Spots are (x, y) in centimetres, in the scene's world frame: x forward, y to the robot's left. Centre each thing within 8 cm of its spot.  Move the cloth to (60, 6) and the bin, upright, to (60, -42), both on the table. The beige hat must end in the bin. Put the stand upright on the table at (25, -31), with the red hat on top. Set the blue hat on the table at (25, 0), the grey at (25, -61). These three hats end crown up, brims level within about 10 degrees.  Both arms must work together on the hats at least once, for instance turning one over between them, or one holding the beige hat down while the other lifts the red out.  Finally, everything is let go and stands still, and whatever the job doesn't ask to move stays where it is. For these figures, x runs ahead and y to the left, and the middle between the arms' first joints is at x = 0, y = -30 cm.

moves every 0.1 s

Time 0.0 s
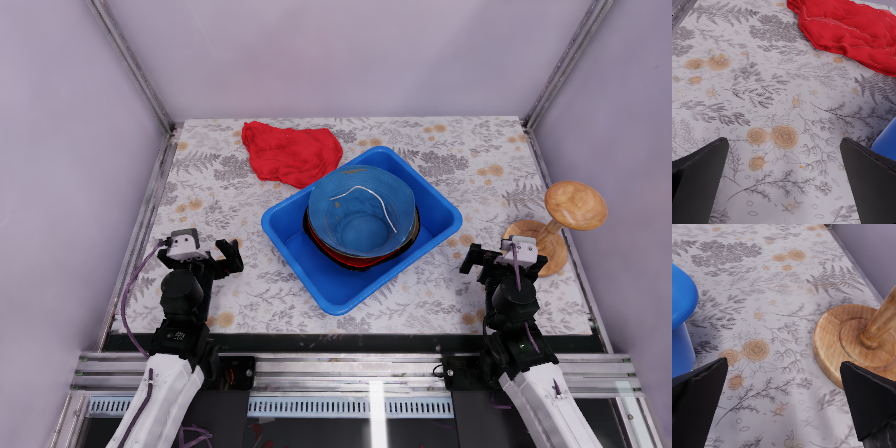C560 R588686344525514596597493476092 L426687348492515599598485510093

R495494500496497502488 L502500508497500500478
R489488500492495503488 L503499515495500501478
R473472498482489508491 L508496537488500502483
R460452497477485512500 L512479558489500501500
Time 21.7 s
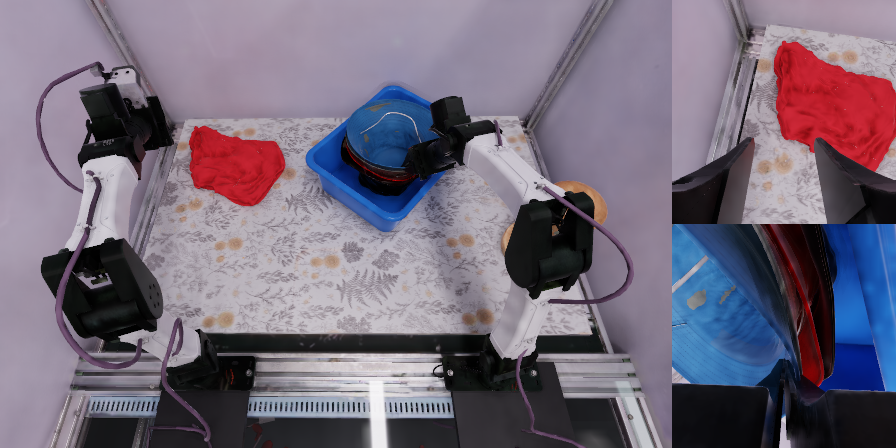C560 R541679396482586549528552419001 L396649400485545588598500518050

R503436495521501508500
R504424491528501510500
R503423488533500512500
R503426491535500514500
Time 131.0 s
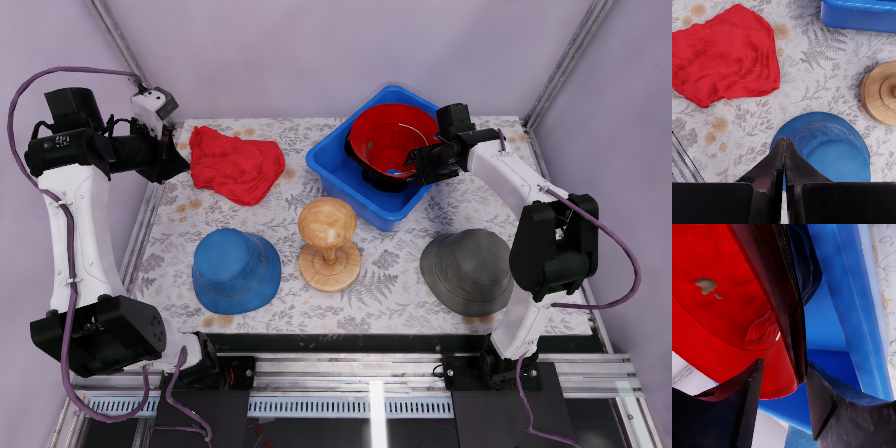C560 R544683395482585549527552419035 L425639368548558566582499442000

R502492497
R501493498
R500497498
R500502498
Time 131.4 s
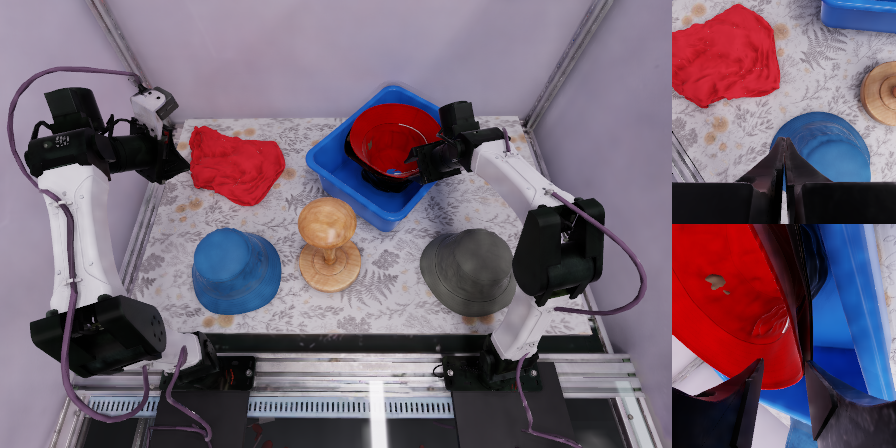C560 R544680394482584551527554420035 L425639368548558566582499442000

R500504499
R500504499
R500504499
R500503499
R500503499
R500503500
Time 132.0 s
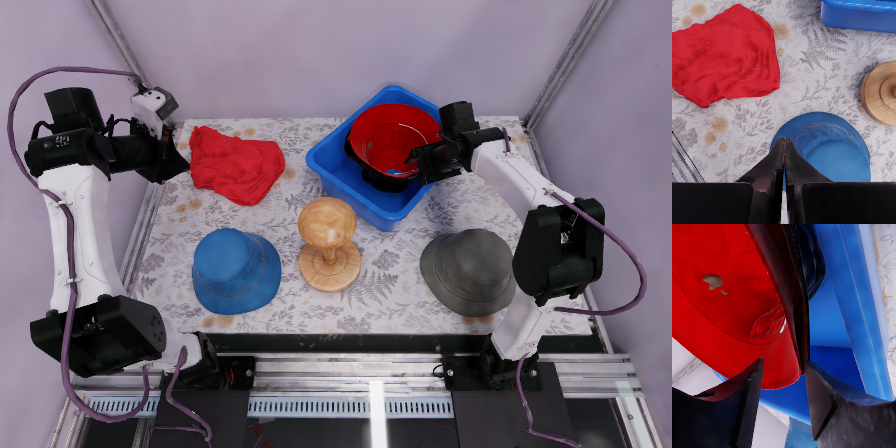C560 R544680394482584550527554420035 L425639368548558566582499442000

R500502500
R500502501
R500502501
R500502501
R499503502
R499504503
R498505505
R498505507
R497505509
R496502511
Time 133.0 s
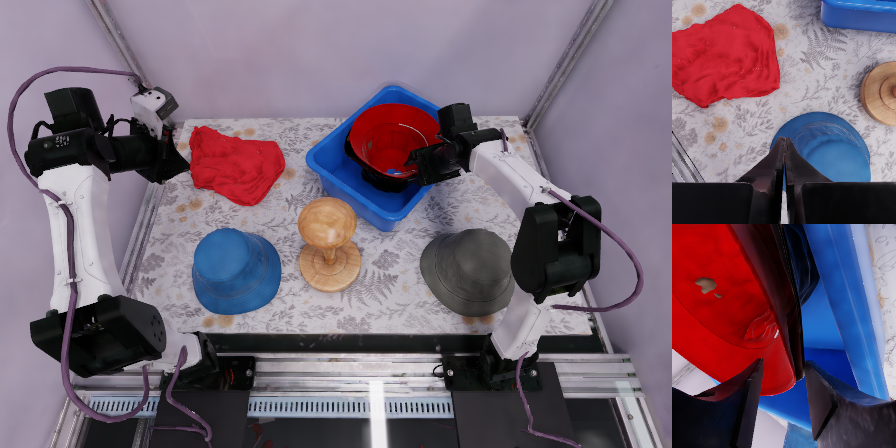C560 R544683394482586549527552419035 L425639368548558566582499442000

R496497512
R496495511
R497495509
R497497507
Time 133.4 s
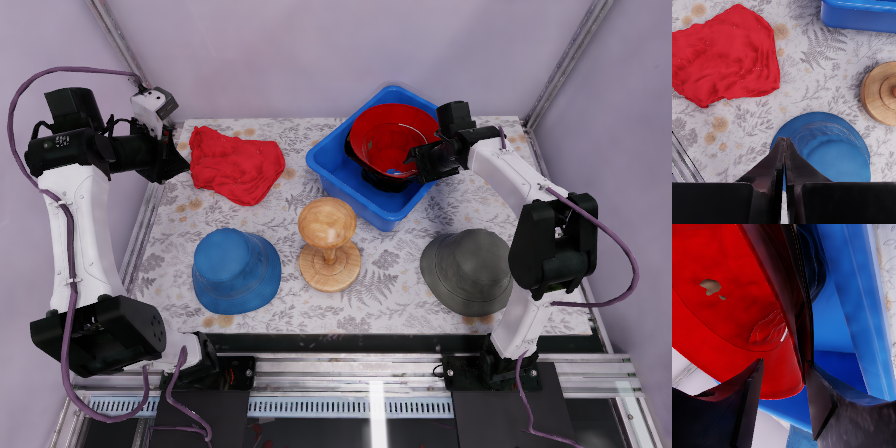C560 R544682396482585549527552419035 L425639368548558566582499442000

R497497506
R497498505
R497497505
R497497505
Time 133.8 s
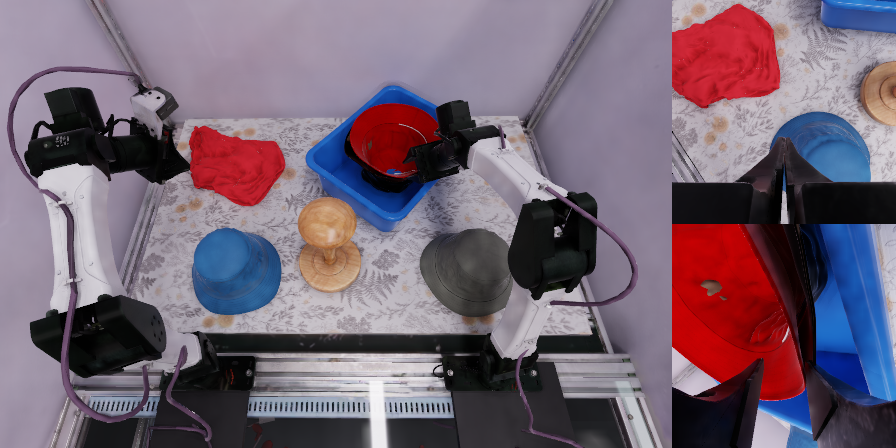C560 R544682396482585550527553419035 L425639368548558566582499442000

R498497505
R499499503
hold
hold
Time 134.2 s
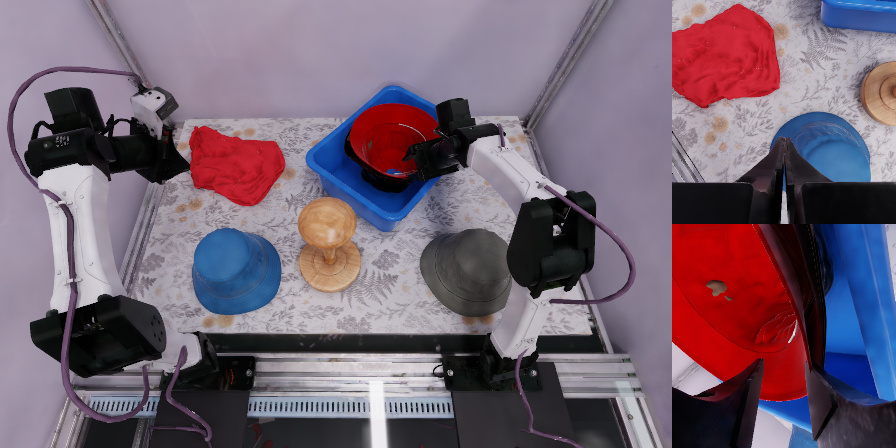C560 R544682397482585550527553420035 L425639368548558566582499442000

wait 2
R500501499
R500501498500501501492
R501502497500501501492
R502502496500501501487
R501503494500500500492
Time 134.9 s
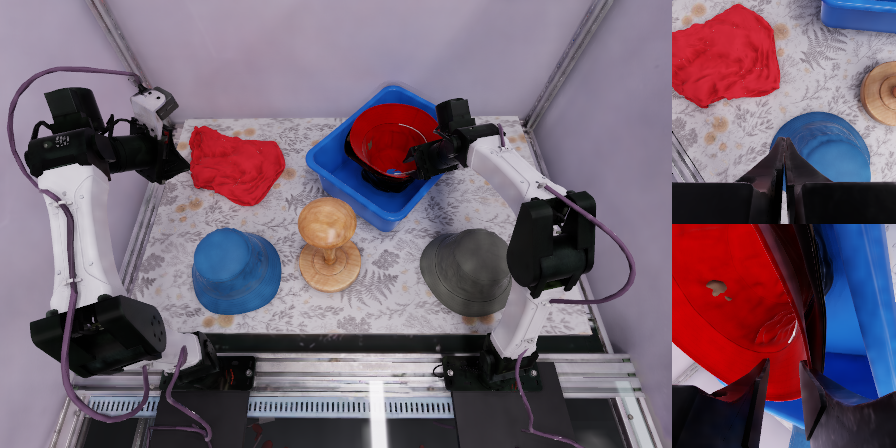C560 R544682397482585550527553420023 L425639368548558566582499442000

R501504493500500500488 L506499501498498498540
R501504492500500500493 L512498502497496497540
R502502493501500501490 L527495505492491493540
R502501493502500501494 L541493509489486489513
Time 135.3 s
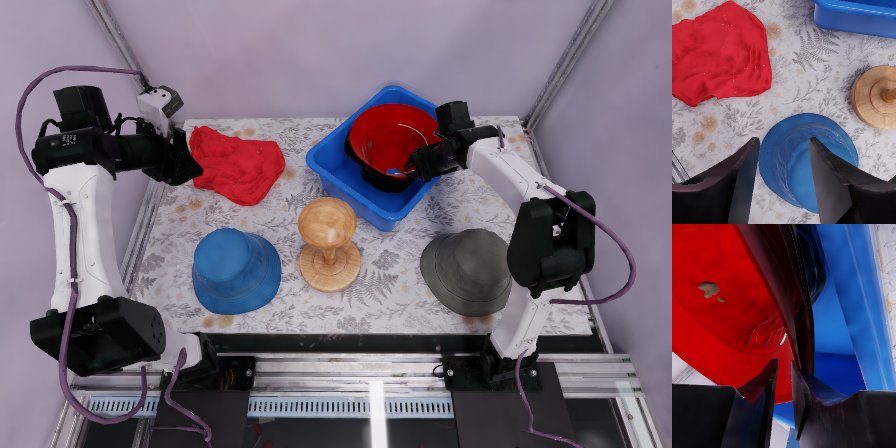C560 R544683396482586549527552419010 L430640367548560564583492445044

R502501493502500501487 L551489512486482486509
R501500493502500501492 L552485515485477485500
R501499495 L551482518485474484500
R501499494 L550483520484472484500
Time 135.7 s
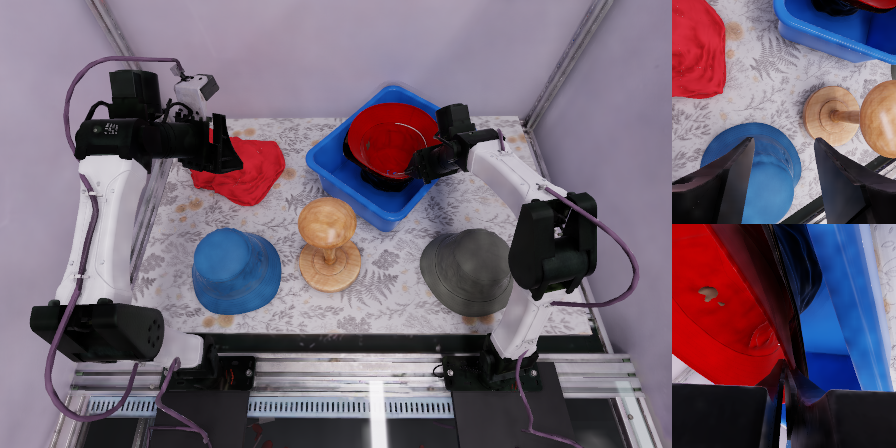C560 R544684396482585549526552419001 L449638369548564559587473459050

R501499494 L551485520483471483500
R501499494 L551485520484471483500
R501499494 L552489518484471484500
R501499495 L552492515485471485500
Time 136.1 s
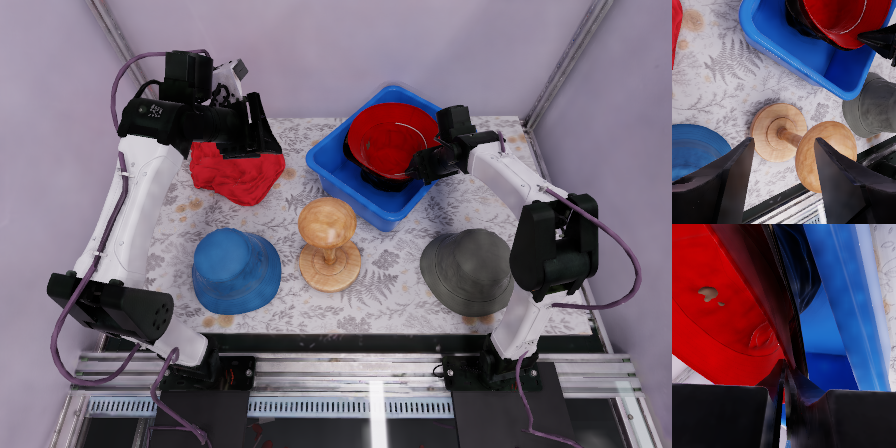C560 R544684395482585550526553420001 L467635373546567558588455483050

R501494495 L552498514487471486500
R501490496 L552503513489471488500
R501484496 L551506513492471489500
R501479495501500501500 L552505517496470490500
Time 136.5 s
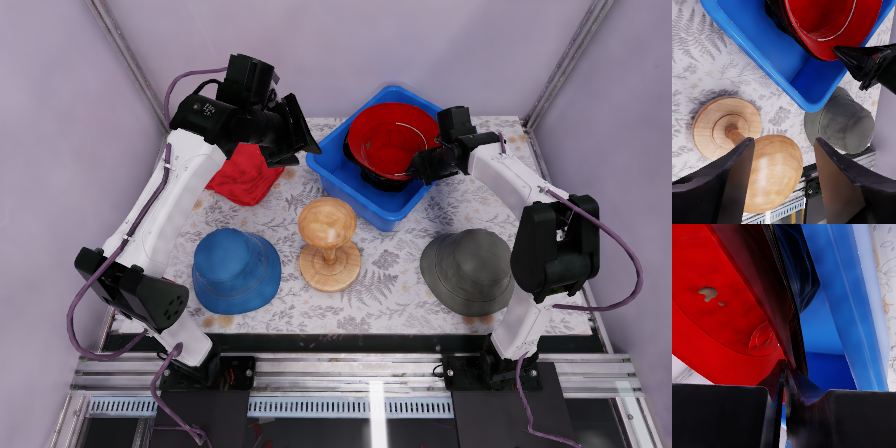C560 R544684395482585550526553420001 L486639372541573555584447508050

R501471494504500502500 L553504520498470490500
R501463494507500503500 L553502521500470490500
R501458495511500504500 L554501523500470490500
R502459495514500505500 L553502522500470490500
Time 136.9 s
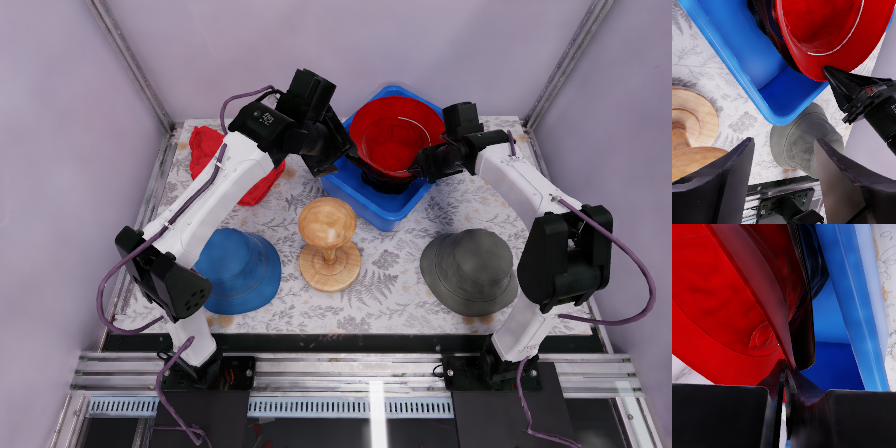C560 R545677392482582554526557422001 L504644374533574558577443529050

R502464493516500506500 L548503523501472491500
R502465496520499508500 L540508522500474493500
R501464499522499508500 L523511523501479496500
R499462503522499508499 L509512525501484498500
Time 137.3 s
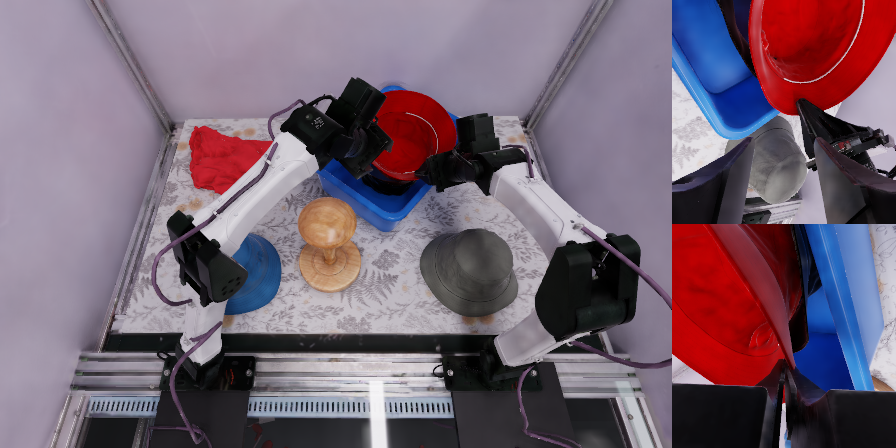C560 R548672386479576562523565428001 L519649378528574561567439543050

R497463508520499507499 L498509521502489500500
R496467511517499506499 L497502518504493500500
R496474512513499505500 L496495516505494500500
R496479512510499504500 L496493515506495500500
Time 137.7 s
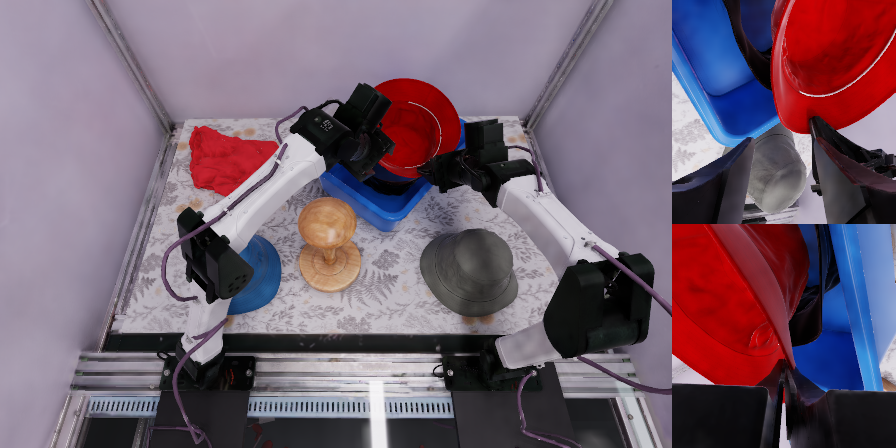C560 R548668385477569569522572435001 L520653379525575561566441547050

R496482511509499504500 L496493515505495500500
R496482510508499504500 L496493514505495500500
R496482510508499504500 L496493514505495500500
R497482510508500504500 L495493513505495500500
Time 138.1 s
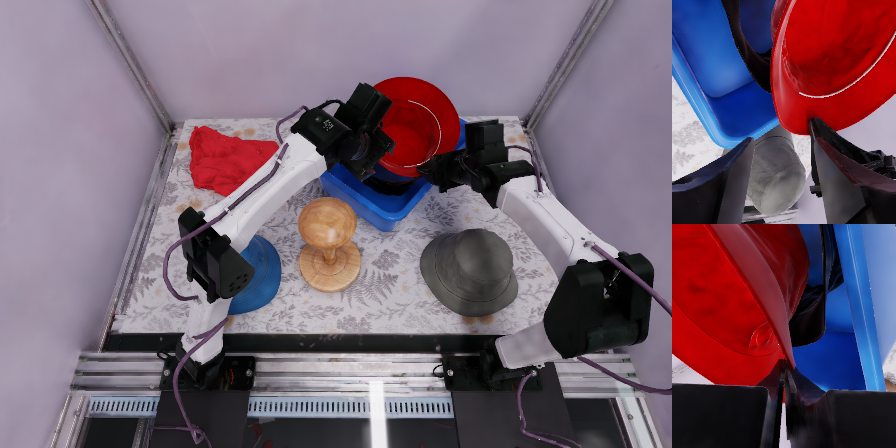C560 R547667386476567570521574436001 L520652380525575561565440547050

R497482509507500503500 L496493512505496500500
R498486507506500502500 L497494510504497499500
R498490504503500501500 L498496507503498499500
R499494503 L499498503
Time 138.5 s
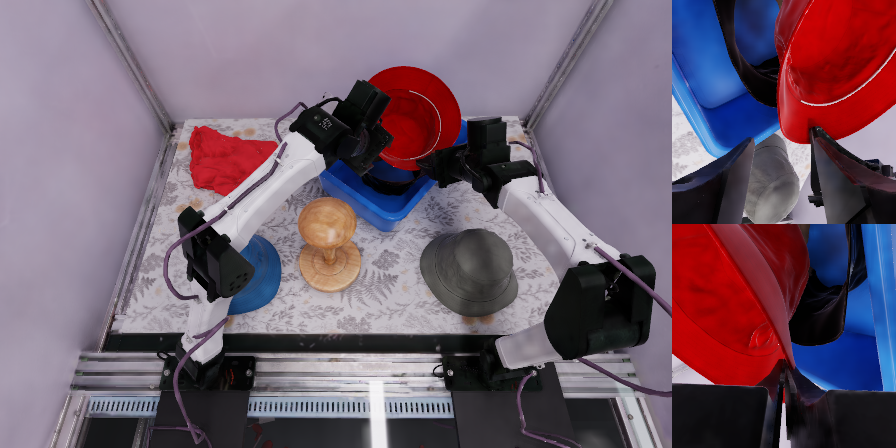C560 R547664388475563573520577440001 L519651383523572565563438546050

R500497501
R500497501 L500501498
R500497501 L500502497
R500497501 L500502497
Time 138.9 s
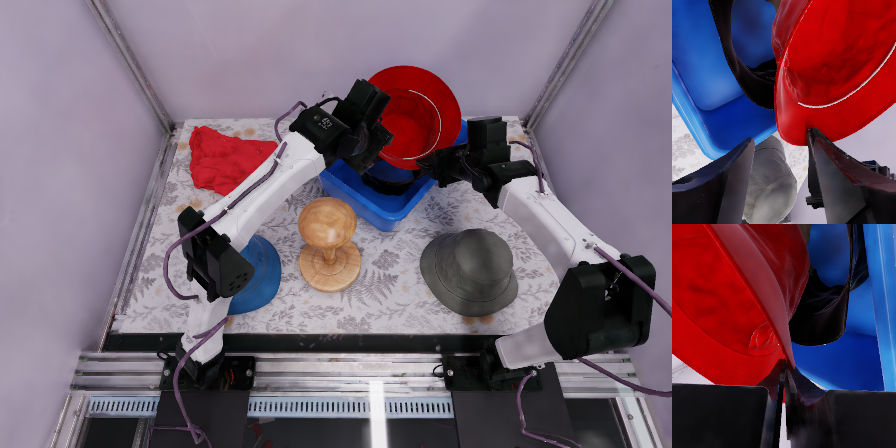C560 R547663388475563574519578440001 L519650384523571566563437546050

R500498501 L500502497
L500502497
R500503499 L500502497
R500504499 L500502497
R500504499 L500502498
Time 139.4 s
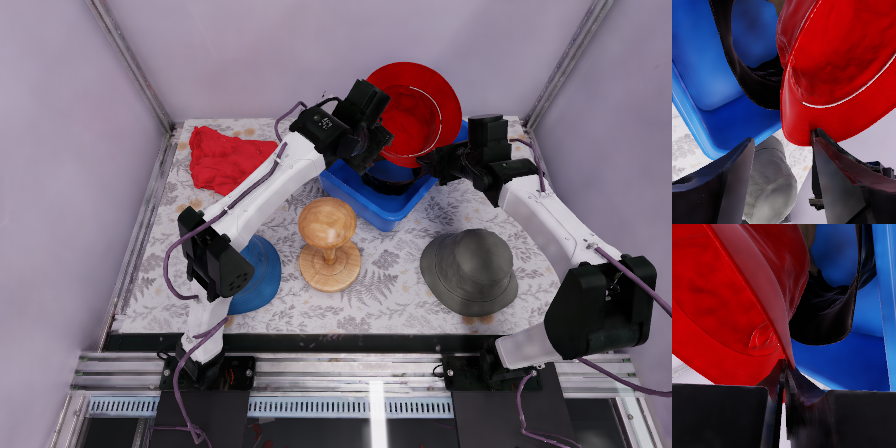C560 R547662388475562574519578441001 L519651384523572566563437546050

R500504499 L500502498
R500504499 L500501498
R500503499 L500500498
R500503499 L500500498
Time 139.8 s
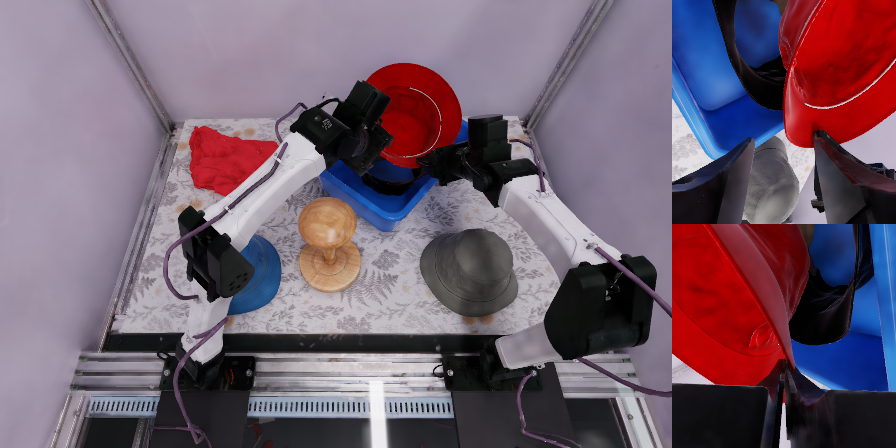C560 R547663388475563574519578440001 L519651384522572566563438547050

R500502499 L501498498
L500498498
L500498498
L500498499
L500498499
L500498499
L500497499
L501500501500500499490
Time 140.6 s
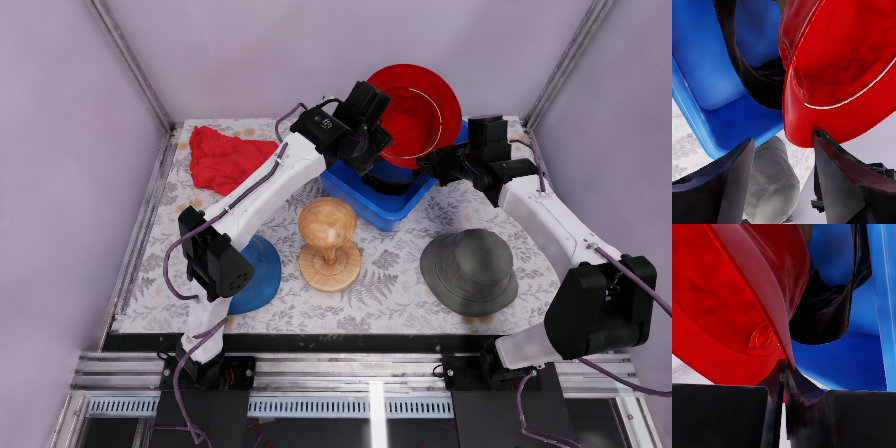C560 R547663388475563573519578440001 L519652383523572565563438547049

L502503504500500499490
L504511510500501498492
L507518517500501497500
L508525523500501496485
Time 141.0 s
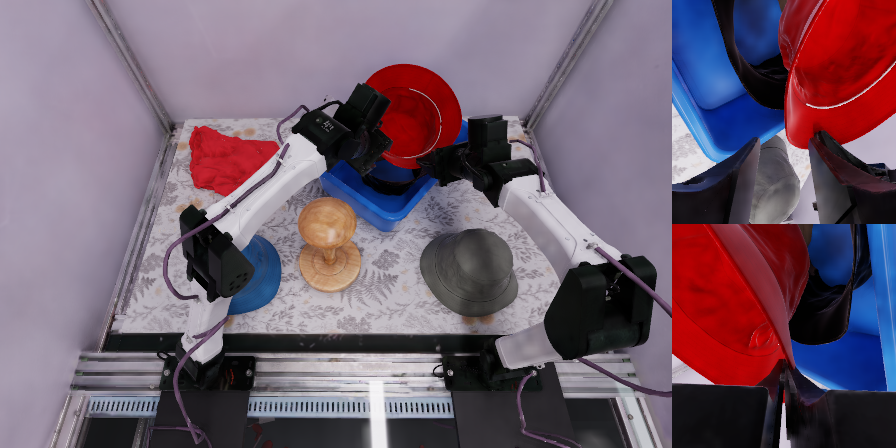C560 R547663388475563573519578440001 L520654384524572565563438546039

L509526527500500496485
L510527527500500497489
L510528525
L509526519
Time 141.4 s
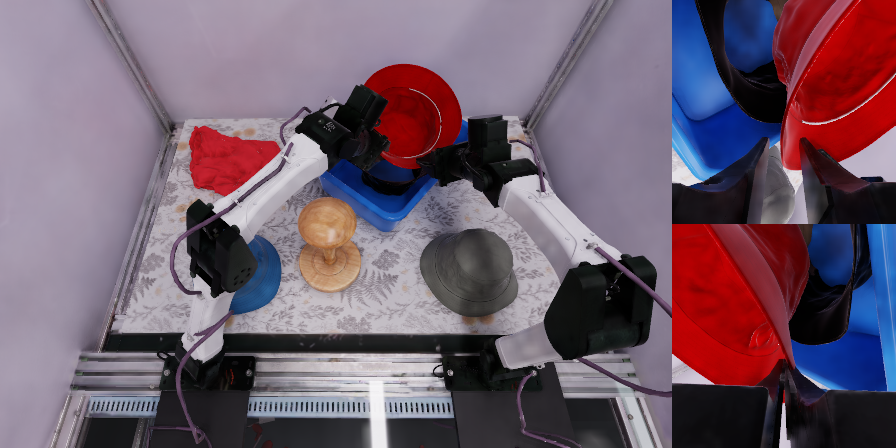C560 R547663388475563573519578440001 L522658389527572564561436547026

L507520516
L504512513501500500475
L503509512501500500475
L502509511501500500484
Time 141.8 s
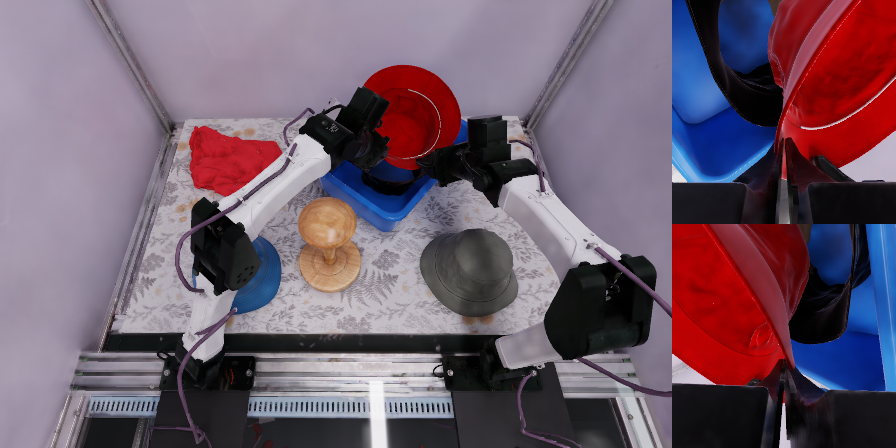C560 R546663388474563573520577440001 L523659390528571564561435545002

L500511510
L500511510
L500511510
L500511510
L500510509
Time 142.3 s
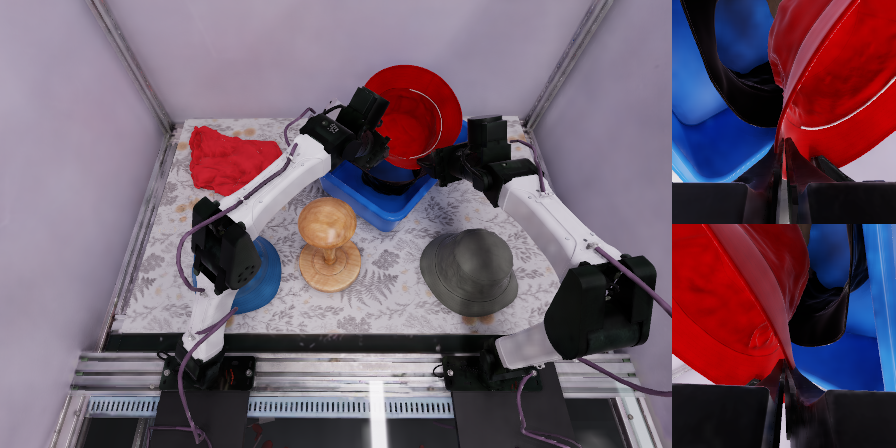C560 R547663388476563573520577440001 L524660391529571564561434545002

L498509508
R497498500 L496507506500497502500
R496496499501498502500 L495505505500497502500
R496495499501498503500 L494504504500497502500
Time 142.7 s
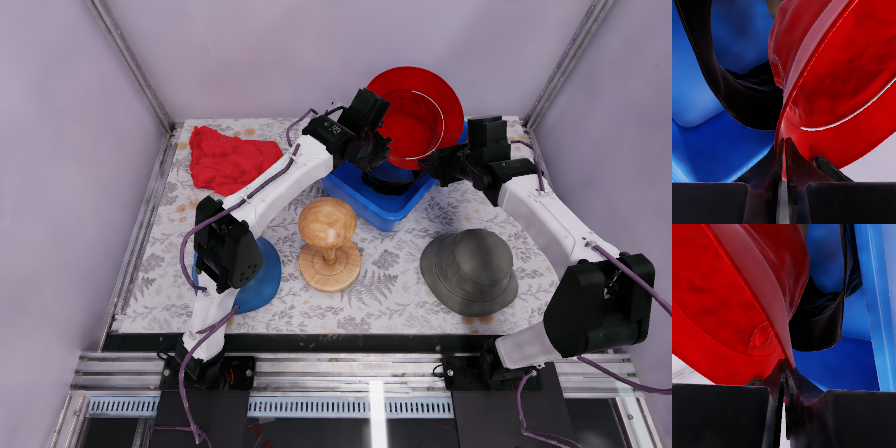C560 R548664388478564573520577439000 L525661392530571564561434544002

R496495499501498503500 L494503504500497502500
R495495499501498502500 L494503504500497502500
R495495499501498502500 L495503503500497502500
R495495499501498502500 L494503503500497502500
R496495499501498502500 L494502502500498502500
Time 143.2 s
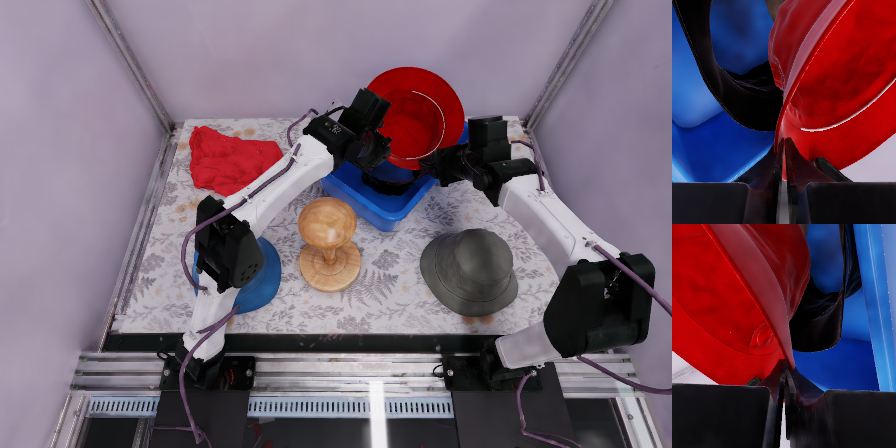C560 R548664388477564573520577439000 L525661392530571564561434544002

R496496499501498502500 L494502502500498502500
R496496499 L494502502
R497496499 L494502502
R497496500 L495502502
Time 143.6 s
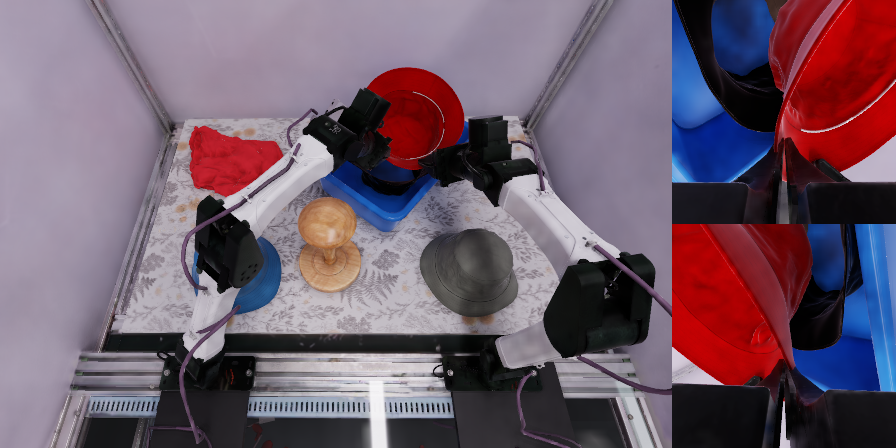C560 R548664388476564573520577439000 L525662392529571564561434545002

R498496500 L496502502
R498496500 L496502501
R499497500 L497501501
R500497501 L498501501
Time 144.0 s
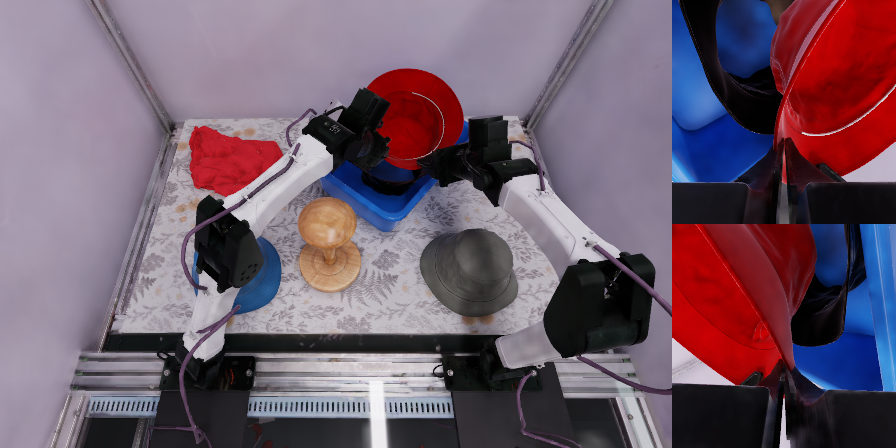C560 R547664388474564572519577439001 L524662392528571565561435545002

R501498501
R502498501
R503499501
R503499501
R503499501
R503499501
R503499501
R503499501 L501499498
R503499501 L500498497
R503499501 L499496495
R503499501 L499494493
R503499501 L498493492
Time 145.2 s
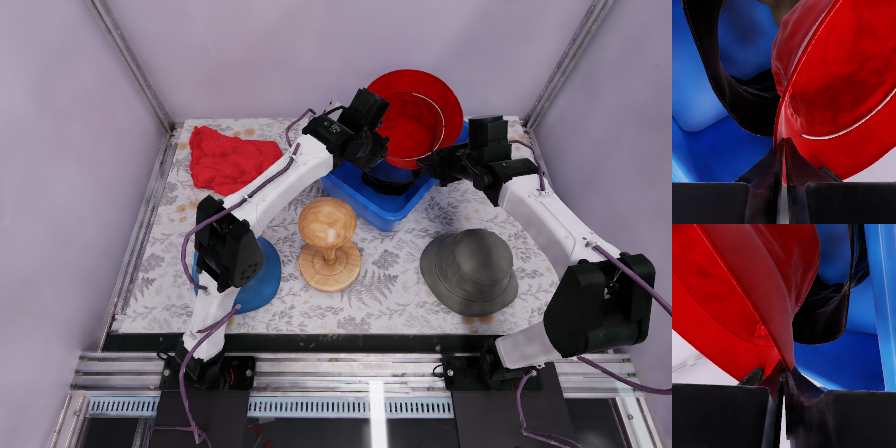C560 R547664388473563573519577440001 L524662393527571565561435546001

R503499501 L497491490
R503499501 L497490490
R503499501 L497490489
R503500501 L497490489
R502500501 L497490489
L497490489
L497490489
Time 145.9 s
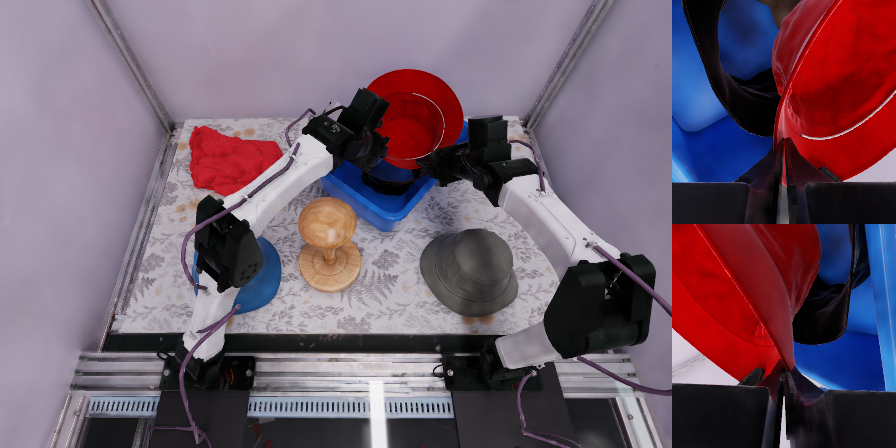C560 R547663388474563573520577440001 L523662393527571565561435546001

L497491490
L498492490
R502502501 L500494492
R503504502 L501496493
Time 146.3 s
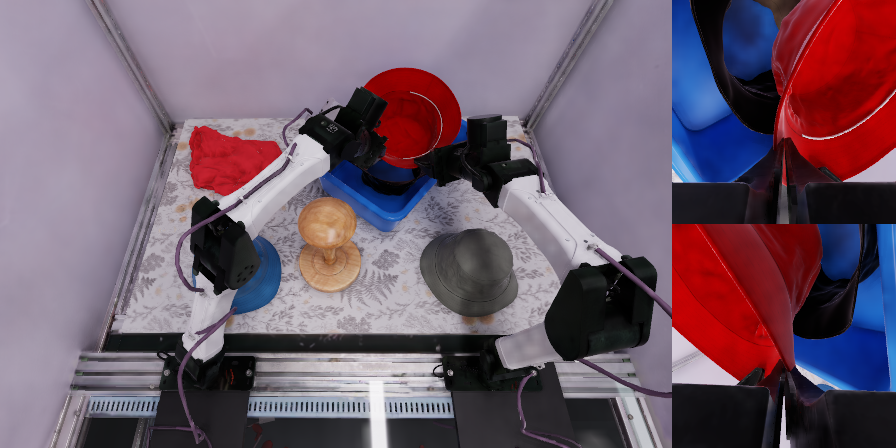C560 R545662387472562573520578441001 L522661392526571566561435546001

R505505502 L503497494
R505505502 L503497494
R505505502 L503497495
R505505502 L503497495
R505505503 L503498495
R505505502 L503498496
R505505502 L503498496
R505505502 L503498496
R505504502 L503498496
R505504502 L503498496
R505504502 L503498497
R505504502 L503498497
R504504502 L503498497
R504504502 L502498497
R504504502 L502498498
R504504502 L502498498
R504504502 L502498498
R503504502 L502498498
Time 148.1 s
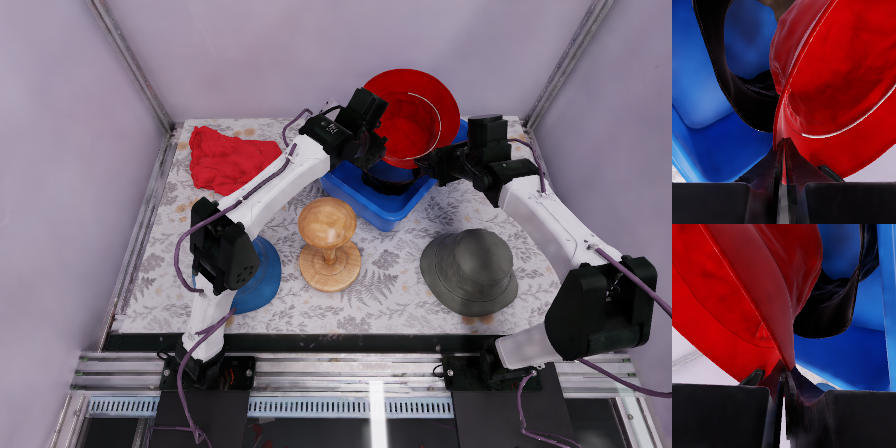C560 R545662387472562573520578441001 L522660391526571565561436546002

R503503502 L501498499
R502503501 L501498499
R502503501 L501498499
R502503501 L501498499
R502503501 L501498499
R502502501 L501498499
R502502501 L501498500
R502501501 L501498500
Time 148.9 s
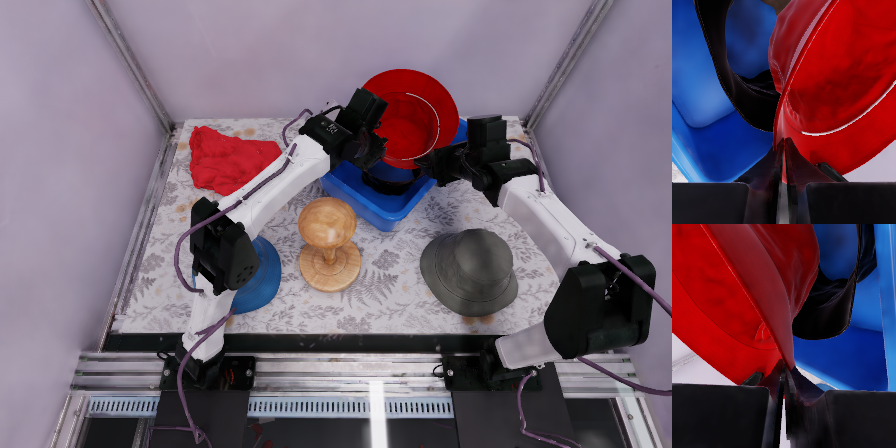C560 R545663387472563573520578441001 L522661391526572565561436546002

R502500501 L501498500
R502500501 L501498500
R502500500 L501498500
R502500501 L501498500
R502500501 L501498500
L501498500
R502500500501501500524 L500498500
R502500500501501500524 L500498501
R500499500500501500520 L500498501
R479499491499491504500 L504496508503499498500
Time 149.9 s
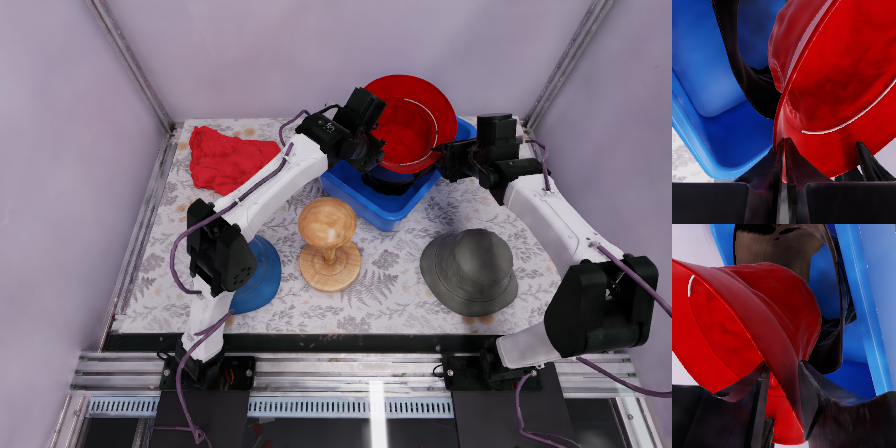C560 R556663392488562577516578440023 L520660388526575561563439548002

R465499486498485507500 L506498512504498497500
R464499486498485508500 L507499512504498497500
R471499487498486508500 L507499512504498497500
R477499489498488507500 L507499511504498497500
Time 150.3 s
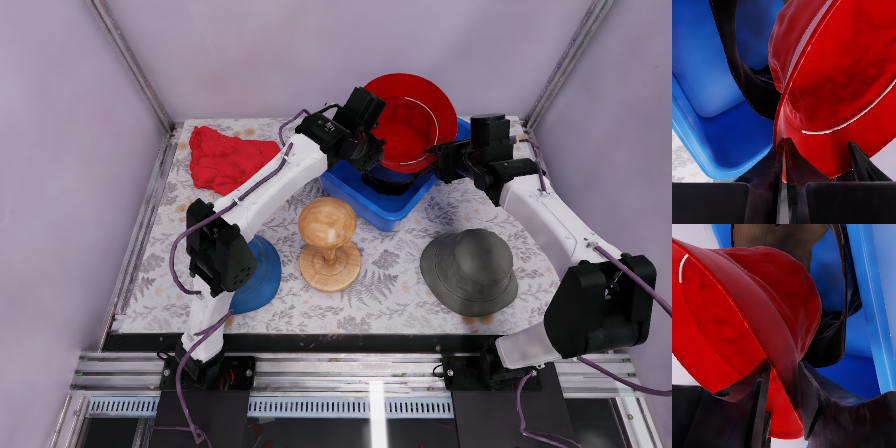C560 R552663391484562577518578440023 L521660388526574562562438547002

R480499489498489507500 L506500510504499498500
R485500491498492505500 L504502508
R490501493498494504500 L502505506
R492504497497496502500 L500508503
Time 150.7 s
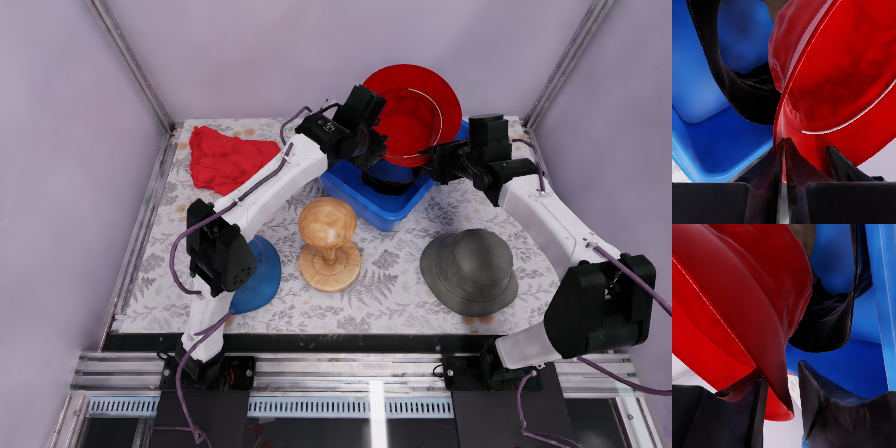C560 R548662389477562575519578441023 L522658390528570565560434545001

R494508501496497501500 L499509502
R496511505495499499500 L499506500
R497513508494500498500 L499503499
R498508507495500498500 L499502499
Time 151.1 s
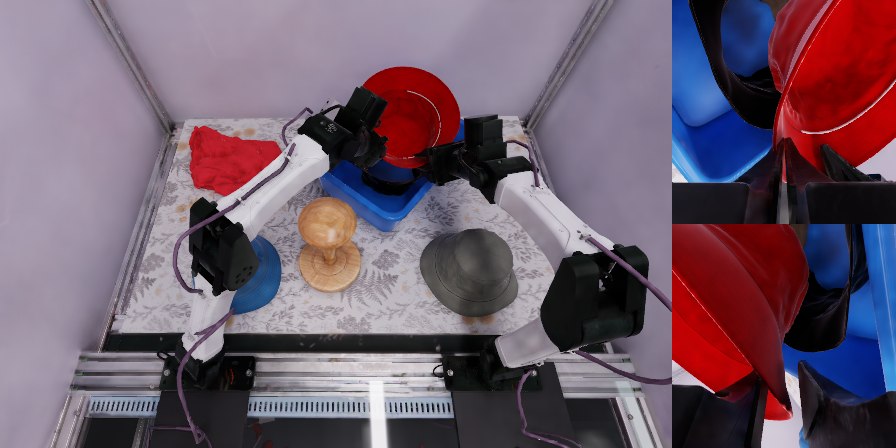C560 R546666390475565572519576438023 L522659391527571565561435545001

R499502505497500498500
R501499503
R501499502
R501500502499501499476 L499501499
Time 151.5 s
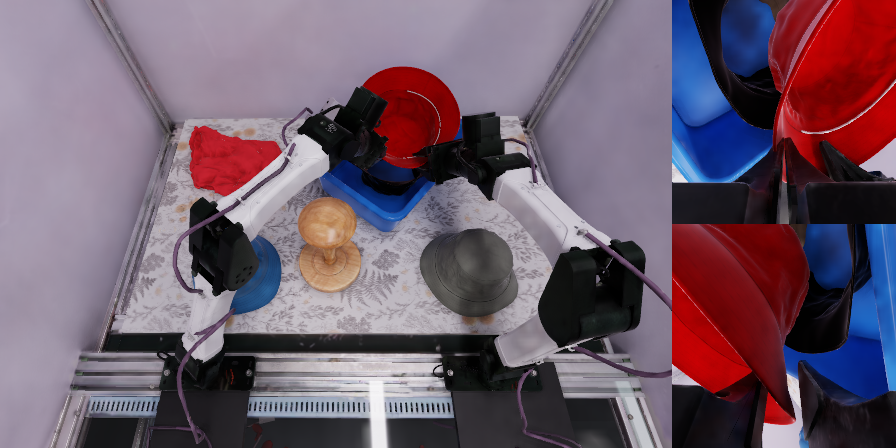C560 R546666391475566571520575437019 L522659391527571565561435545001

R501500501499501499476
R501500501499500499485
R502500502
R502500502
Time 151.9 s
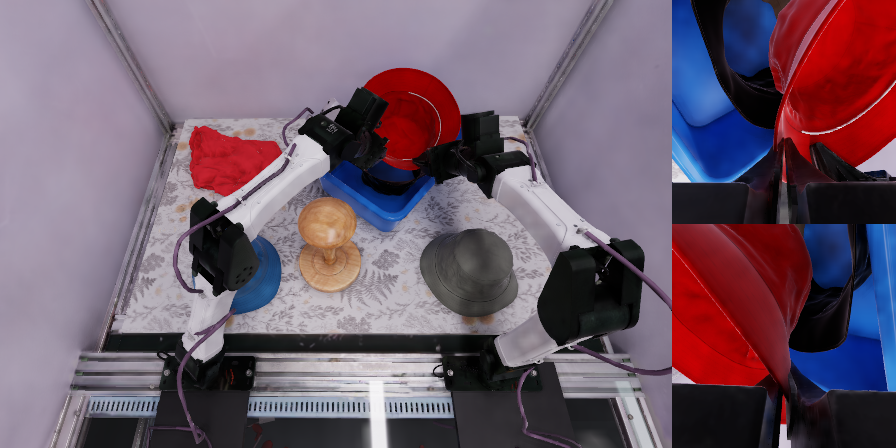C560 R545666391475567570521574437001 L522660390527571565562436545002

R502500501
R502500501
R502500501
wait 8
L500500500499500499540
L500500500499500499540
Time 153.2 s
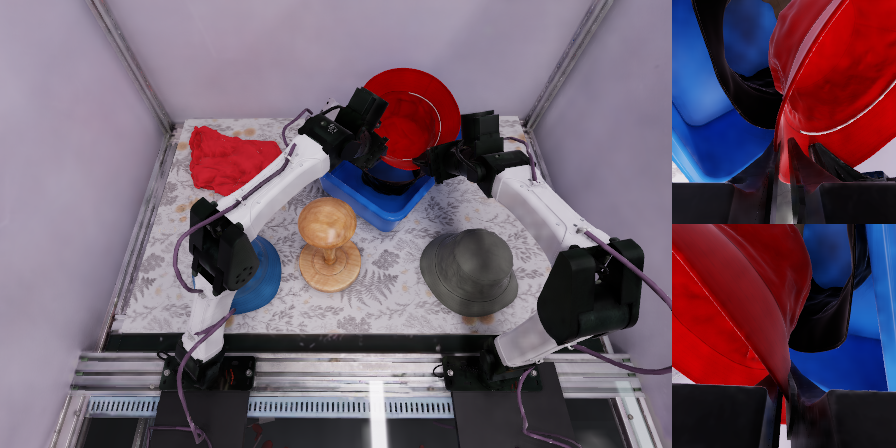C560 R545666391475567570521574436001 L522660391527571565560435547023

L500500499500500500533
hold
L501500498
L501500498
L501500498
L501500498
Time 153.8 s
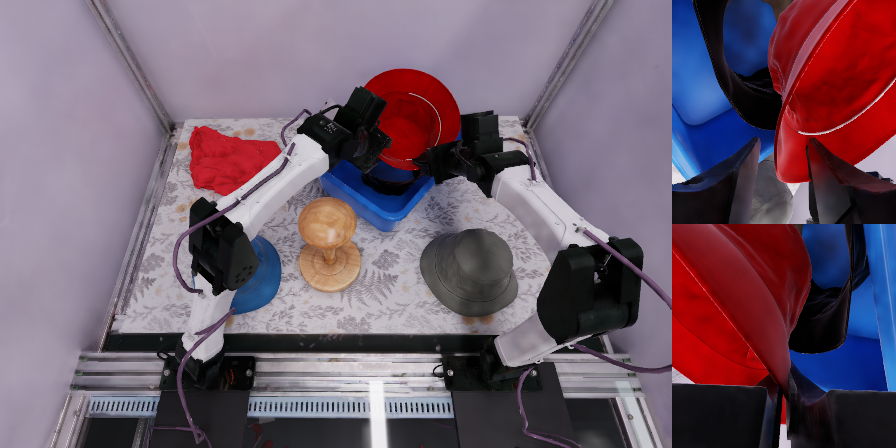C560 R545667391475567570520574436001 L522660391527571565559435547040

hold
hold
hold
L499497497
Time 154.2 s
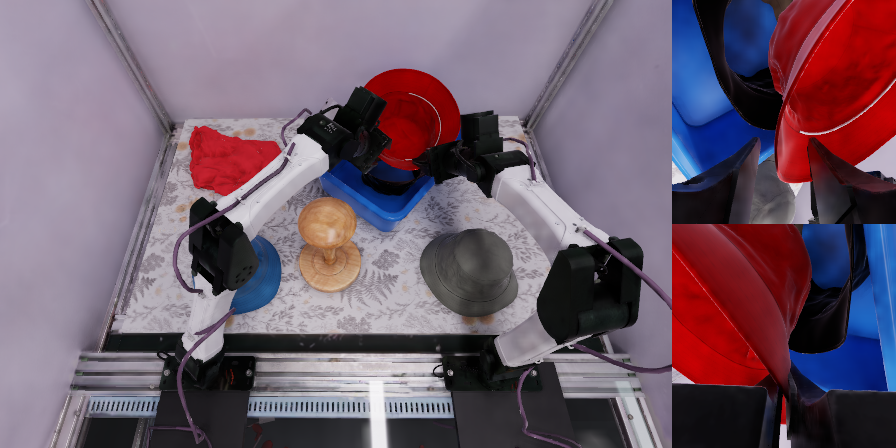C560 R545667391475567570520574436001 L522660391527571565560435547040

L497494494
L495489490
L492484485
L486477478
L481470472
L476468469
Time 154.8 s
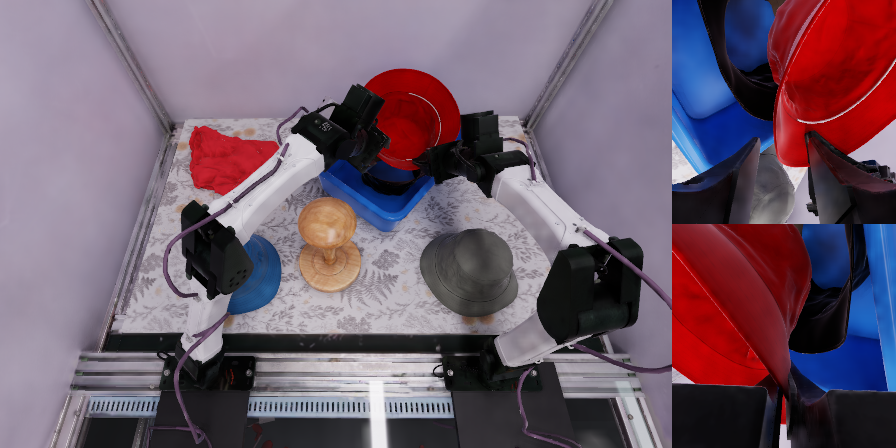C560 R545667391475567570520574436001 L520654387528570565560434545040

L474471469
L477482474
L481493479497499503500
L487502486496499503500
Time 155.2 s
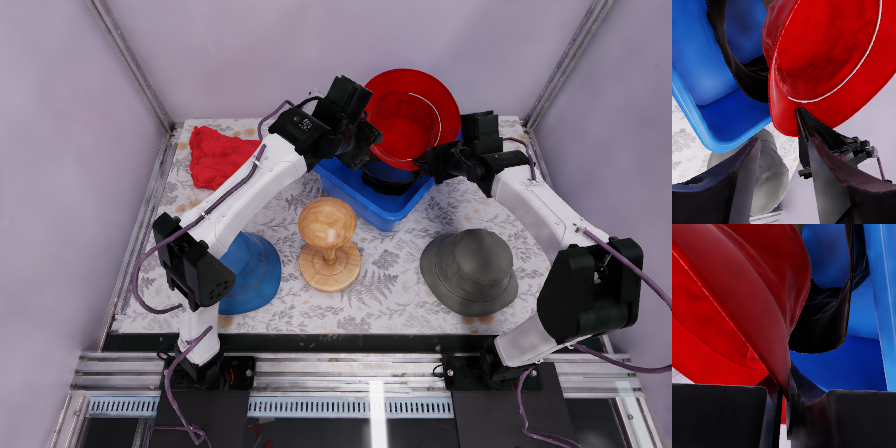C560 R545667391475567570521574436001 L515645382529568567559432544040

L490508489496499504500
L492509491496499503500
L493507492497499503500
L493507492497499502500
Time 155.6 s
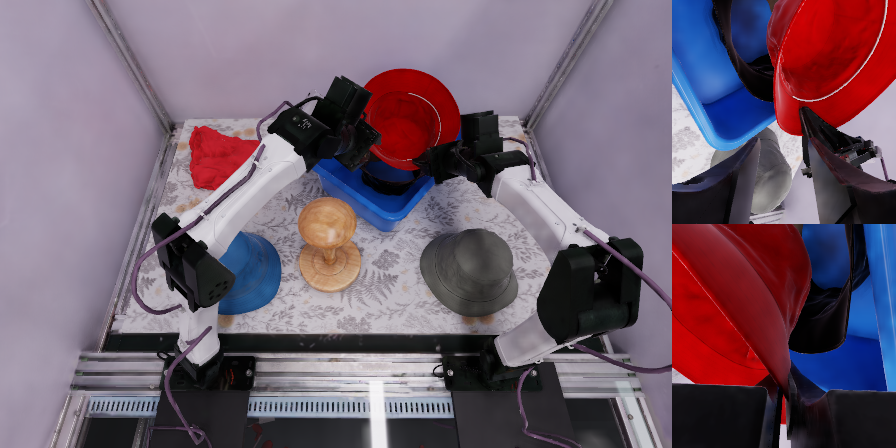C560 R545667391475567570521574436001 L515646381528569566559433545040

L493506492497499502500
L494505493498499502500
L496499495
L498495497
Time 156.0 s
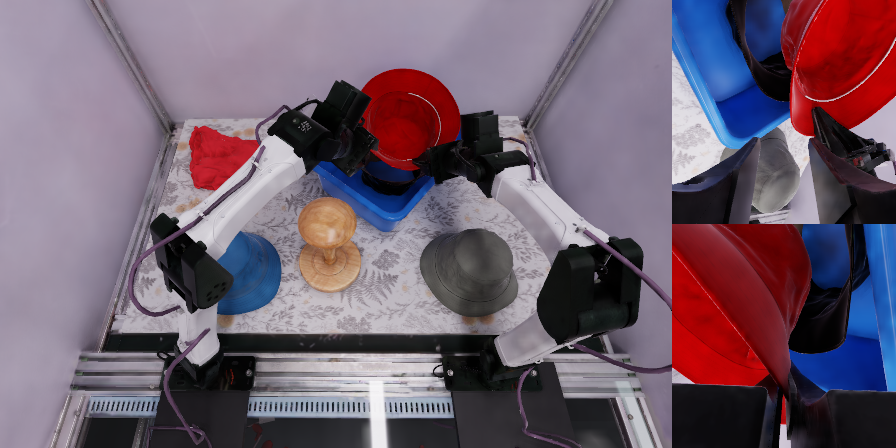C560 R545667391475567570521574436001 L513648380526572564561436547040

L499496499
hold
hold
L501503501
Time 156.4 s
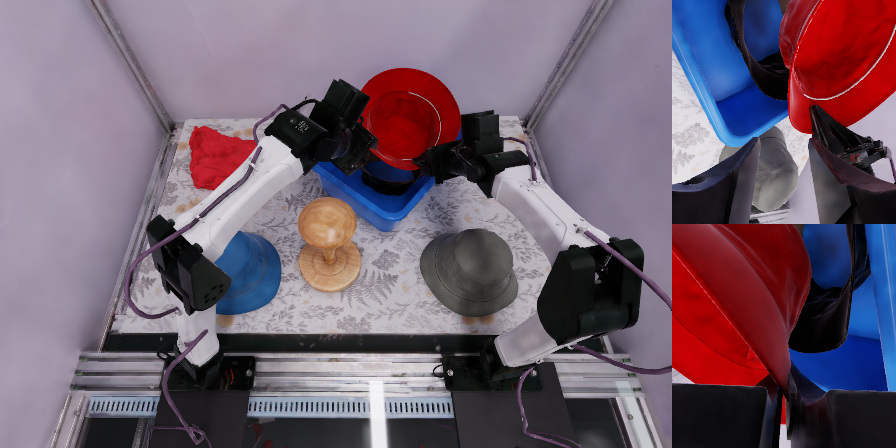C560 R545666391475567570521574436001 L513647379526571565561435546040

L501502501
L501502501
L501502501
L501501501
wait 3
R500498500501500500499 L494498500501503501460
R500495500502500501499 L487496498502505503460
